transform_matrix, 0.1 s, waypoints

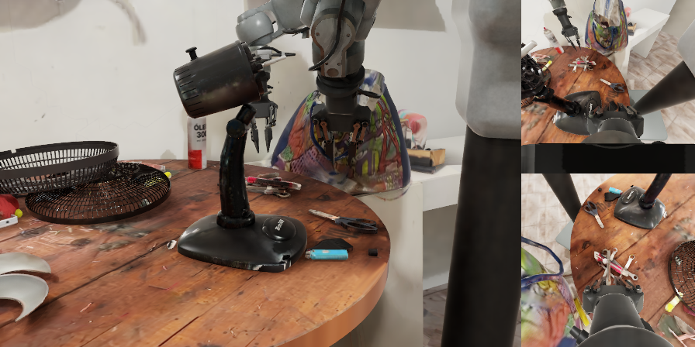R 492 -298 97, -15 25 -96, 84 54 0, 26. L 267 91 179, 0 -53 -85, -100 0 0, 26. Camera 205 997 411, 21 -94 -28, -97 -22 1
right matrix: -0.514 0.844 -0.153 0.492 0.808 0.536 0.245 -0.298 0.289 0.003 -0.957 0.097; gripper: 0.026
left matrix: 0.001 -1.000 0.001 0.267 -0.845 -0.001 -0.534 0.091 0.534 0.000 -0.845 0.179; gripper: 0.026

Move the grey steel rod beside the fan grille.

right matrix: -0.511 0.845 -0.157 0.488 0.807 0.534 0.252 -0.296 0.297 0.002 -0.955 0.076
left matrix: 0.003 -1.000 0.003 0.266 -0.846 -0.004 -0.533 0.090 0.533 -0.001 -0.846 0.179
